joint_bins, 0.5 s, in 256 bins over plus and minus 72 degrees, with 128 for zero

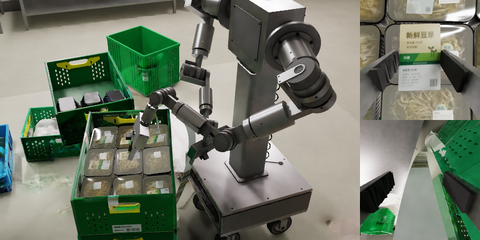R joints 125 -109 -151 -30 5 87 -39, 208 -79 493, 17 -34 -93, 93 36 4, 67. L joints 41 98 -47 -59 -7 90 -40, 596 100 783, 40 -9 -91, -26 -96 -2, 54. Camera 869 1471 1905, -28 -77 -56, -94 34 0

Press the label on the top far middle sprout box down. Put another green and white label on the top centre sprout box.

126 126 136 133 118 124 126 176 128 127 130 127 126 128 127 126
